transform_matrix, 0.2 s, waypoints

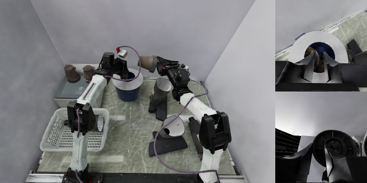R 580 -63 374, 88 42 22, 12 24 -96, 31. L 618 136 247, 78 -50 -38, -50 -86 10, 23. Camera -60 33 867, 63 2 -78, 6 -100 2
right matrix: 0.454 0.123 0.882 0.580 -0.877 0.238 0.418 -0.063 -0.158 -0.963 0.216 0.374; gripper: 0.031
left matrix: 0.379 -0.503 0.777 0.618 -0.118 -0.859 -0.499 0.136 0.918 0.098 -0.385 0.247; gripper: 0.023

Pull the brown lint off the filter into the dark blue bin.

right matrix: 0.461 0.122 0.879 0.579 -0.874 0.235 0.426 -0.061 -0.155 -0.964 0.215 0.373; gripper: 0.000
left matrix: 0.529 -0.304 0.792 0.628 0.015 -0.930 -0.367 0.142 0.848 0.206 -0.487 0.213; gripper: 0.022
